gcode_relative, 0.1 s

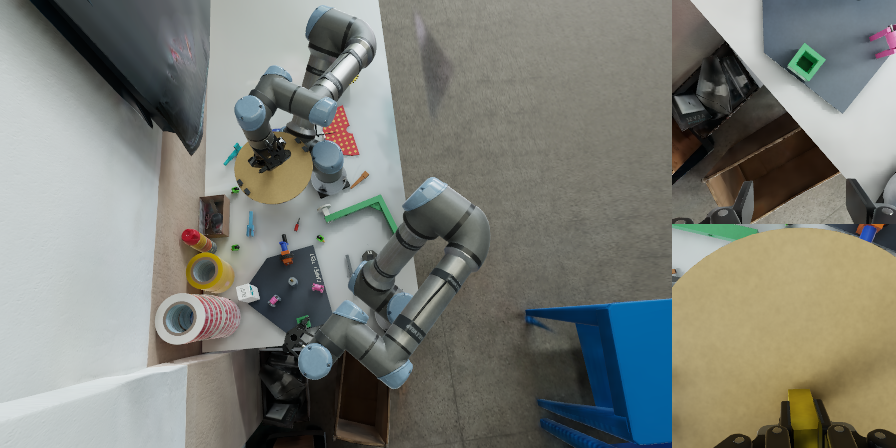R 199 -315 324, -1 -1 -100, 97 24 -1, 19. L 297 299 272, 0 -1 -100, -87 -50 1, 66. Camera 219 244 1429, -11 -24 -96, -91 42 0

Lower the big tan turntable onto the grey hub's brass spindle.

T1 G91 G1 X2.1 Y5.8 Z-0.5 A0.0 B0.0 C1.0 S0.4
